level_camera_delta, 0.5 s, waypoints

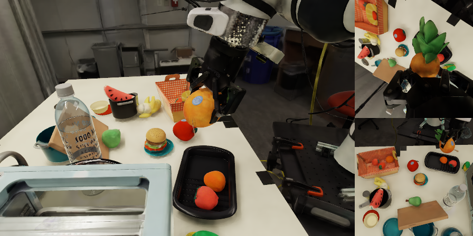R 51 222 419, -28 95 14, 54 28 -79, 74. Camera 439, -1 50 87, 100 2 0

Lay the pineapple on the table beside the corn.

R526552340495517514460
